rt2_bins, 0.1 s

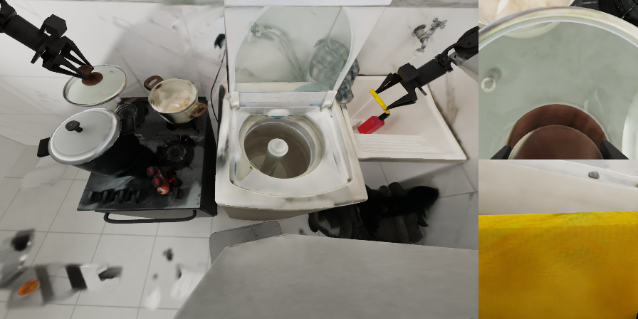R 502 -555 135, 2 48 -87, 100 3 4, 69. L 715 440 223, -9 -49 -87, -98 18 0, 46. Base. Head -12 66. Camera 173 45 555, 41 -8 -91, -18 -98 1

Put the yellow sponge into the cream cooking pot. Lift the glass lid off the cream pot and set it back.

0 127 139 128 130 129 131 87 128 128 128 128 128 128 154 128 128 128 128 128
